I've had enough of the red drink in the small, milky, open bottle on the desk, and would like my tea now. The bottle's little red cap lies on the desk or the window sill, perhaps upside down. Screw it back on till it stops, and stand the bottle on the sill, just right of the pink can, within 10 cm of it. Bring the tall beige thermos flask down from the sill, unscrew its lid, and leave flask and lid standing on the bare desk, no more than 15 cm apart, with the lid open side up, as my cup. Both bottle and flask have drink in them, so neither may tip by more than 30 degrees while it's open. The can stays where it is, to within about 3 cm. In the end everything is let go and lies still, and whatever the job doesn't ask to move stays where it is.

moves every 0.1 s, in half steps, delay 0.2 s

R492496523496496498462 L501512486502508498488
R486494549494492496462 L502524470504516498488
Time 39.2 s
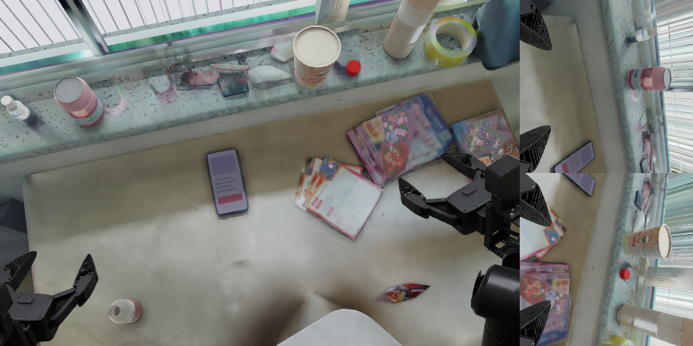C572 R573698315462559571588499548092e591687200 L413698276505559581600500495093e448687161

R478486568497490494468 L496542450504518496490
R476488570495490494484 L497546444504520494495
R476486570493488493500 L493552439504520494500e494456425
R476486570493488493500 L493550441504522496500e476450426
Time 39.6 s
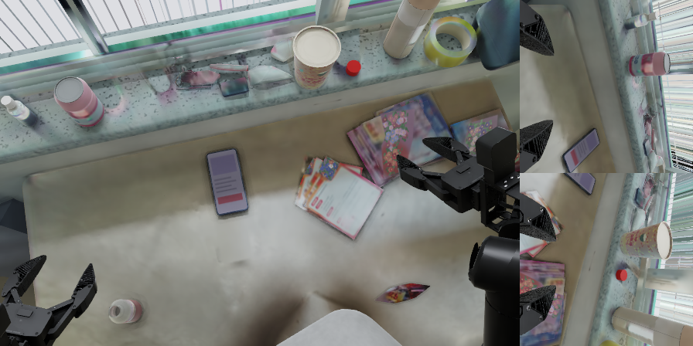C572 R570697327460565565585499553055e598686218 L415703268521552583597498477081e451682151

R478486572495490494500 L489554435502524498500
R476486570494490496500 L495550441504524496500
R476488568492490495500 L495548443504522496500e465466465
R478488570493490493500 L497546444504524494500e454464468
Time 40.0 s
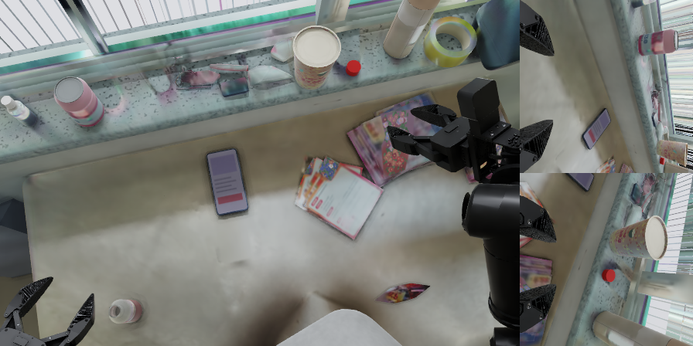C572 R566695340458569559581498559055e603681236 L415711259535548580592498461081e449676143

R480486571493490493500 L499550440504524496500
R480486571493490493500 L501550444504524496500
R478490570493490493500 L504552450506526495500e459494509
R478494568493488493500 L503550460508526495500e452500518
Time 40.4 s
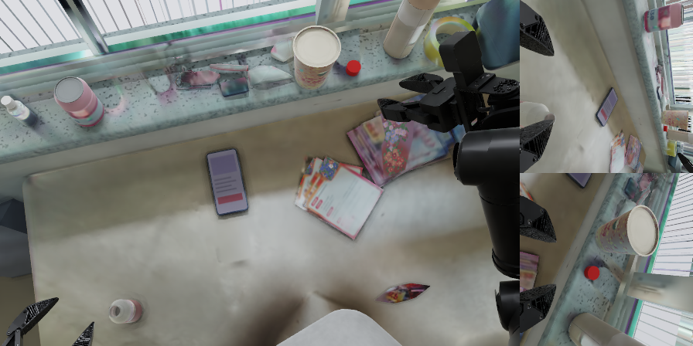C572 R562693353458574552577499564055e604672253 L415720247550543575584498445081e442673140

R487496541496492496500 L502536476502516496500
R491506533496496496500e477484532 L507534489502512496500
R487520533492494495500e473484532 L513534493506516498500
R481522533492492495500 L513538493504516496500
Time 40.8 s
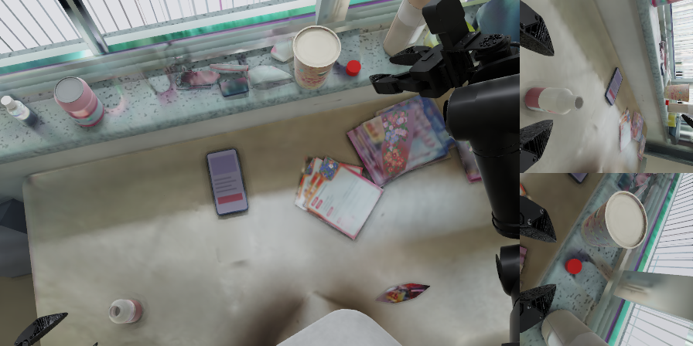C572 R559693364458578547573498568055e601665264 L416727242561538569575499434081e436673143

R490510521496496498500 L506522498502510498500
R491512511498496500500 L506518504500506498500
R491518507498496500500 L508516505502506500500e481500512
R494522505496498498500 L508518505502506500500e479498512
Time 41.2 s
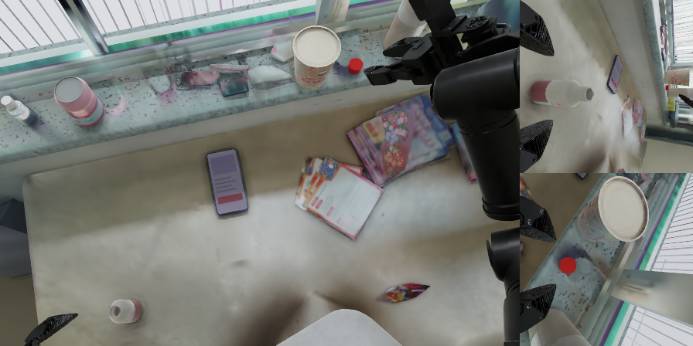C572 R557696368458580543570499571055e598663268 L418732241567536565570499428081e433676148

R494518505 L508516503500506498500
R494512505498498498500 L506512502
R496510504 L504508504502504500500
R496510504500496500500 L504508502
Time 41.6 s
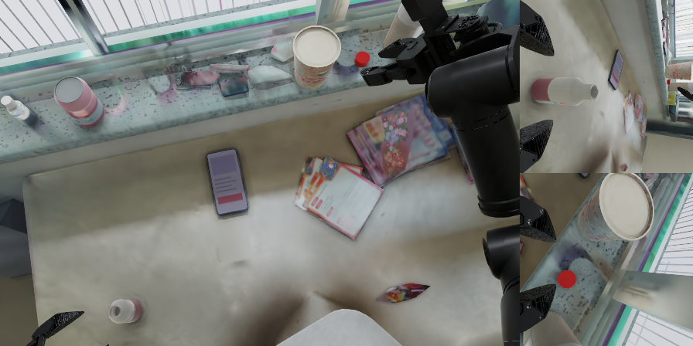C572 R556700369458581540569500572055e597663269 L420735242570535563567500426081e431676150

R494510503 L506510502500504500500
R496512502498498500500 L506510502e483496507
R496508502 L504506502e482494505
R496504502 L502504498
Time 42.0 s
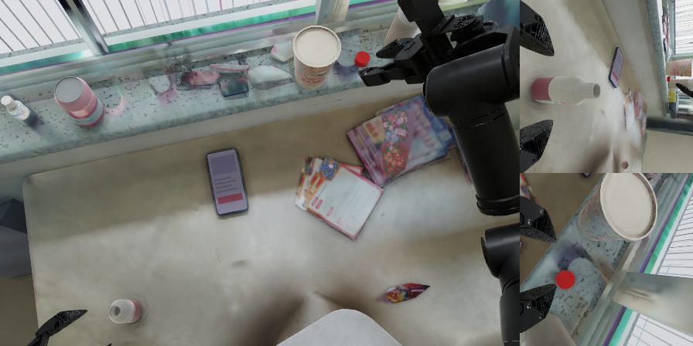C572 R556702370458582540568500573055e596663269 L420737243571534562566501425081e430677152

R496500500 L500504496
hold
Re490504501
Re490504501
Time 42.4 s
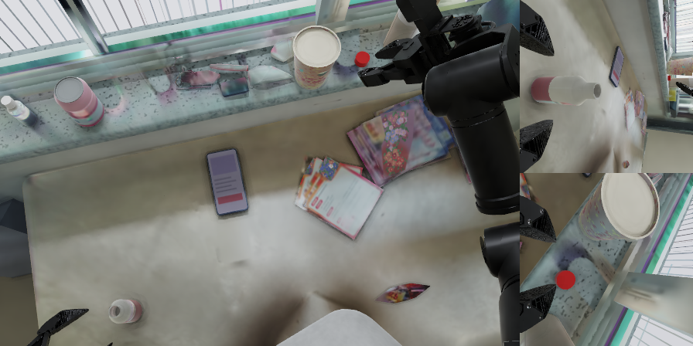C572 R555702370458582539568500573055e596663269 L421737243571535561565500424081e428676152

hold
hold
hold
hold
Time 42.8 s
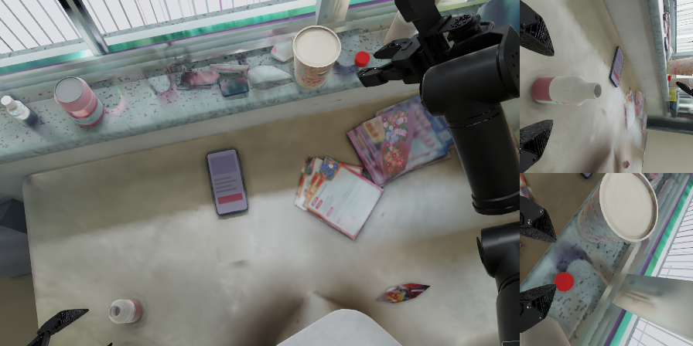C572 R555702370457582539568500574055e595663269 L421737243571535561565500424081e428676152

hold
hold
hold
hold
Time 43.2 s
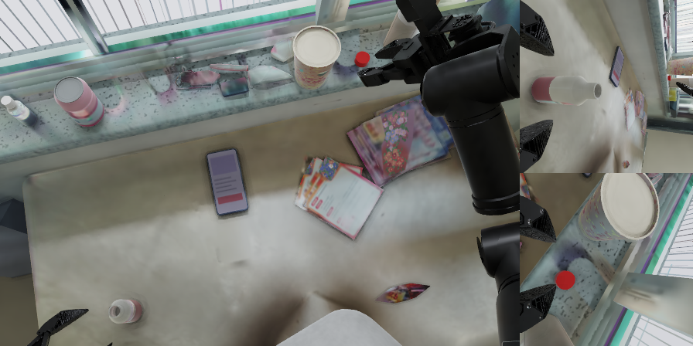C572 R555702370458582539568500574055e595663269 L421737242571535561565500424081e428676152

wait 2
R502502504500508500487 L508502505
R503504506502516502487 L517504511
R501504510504526502490 L525506516
R505506512506532504500 L527508516
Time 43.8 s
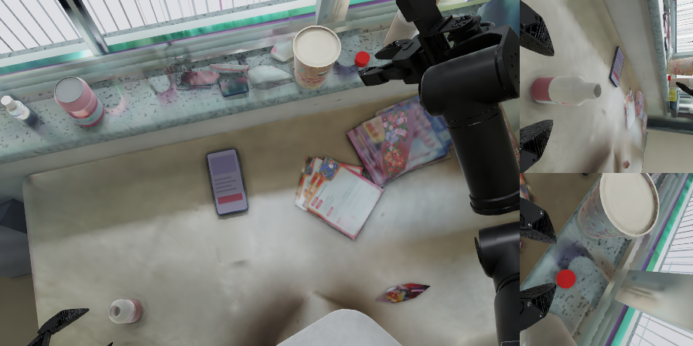C572 R556703371460581542572500570046e592665269 L422738243571535561565500424081e429676152

R501504512507534507500 L527508516
R505508512505536506500 L525506518
R499510514506532504500 L521506518
R497514518506528504500 L519506518
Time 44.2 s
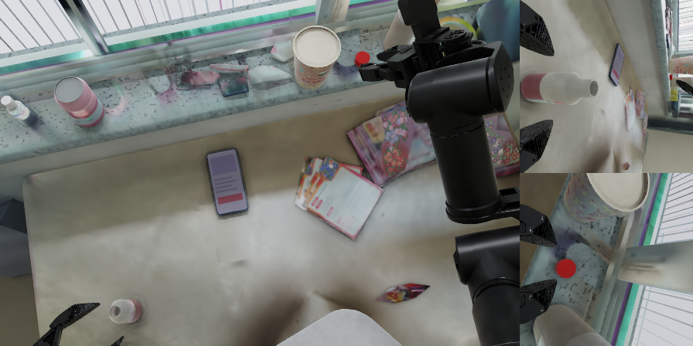C572 R558705374471578555588499547042e582671267 L427740247571535561565500424081e431678152

R493520517502516504500 L519506518
R492524519 L519506518
R496524522 L517506515
R492522519 L517506515
